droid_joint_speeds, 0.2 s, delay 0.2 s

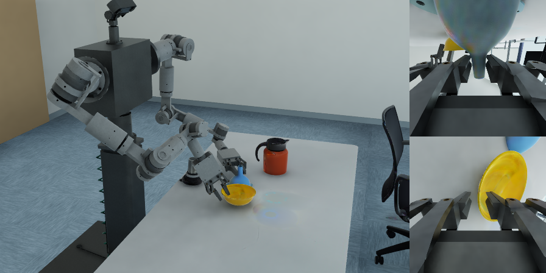R joints 146 -95 -144 -75 28 81 -53, 390 48 53, 36 30 -88, 68 57 47, 28. L joints 91 98 -113 -71 -100 60 -65, 405 255 74, 59 -81 -7, 81 59 3, 27. Camera 928 -1684 976, -32 88 -34, 94 34 0

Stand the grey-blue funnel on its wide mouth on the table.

[0.01, 0.00, 0.01, 0.01, 0.01, 0.00, -0.01, 1.00, -0.01, 0.00, 0.00, 0.01, -0.02, 0.03, 0.01, 0.40]
